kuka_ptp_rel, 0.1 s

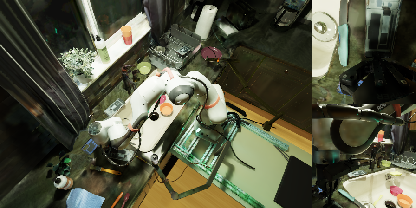R joints 36 38 21 -95 -18 130 38, 559 -394 25, 0 0 -100, 89 45 0, 3. Camera 652 64 1182, -41 -32 -85, -62 79 0

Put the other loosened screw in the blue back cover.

PTP_REL {A1 -0.01, A2 -0.06, A3 0.01, A4 0.01, A5 0.02, A6 -0.06, A7 -0.02}
GRIP(0.0)
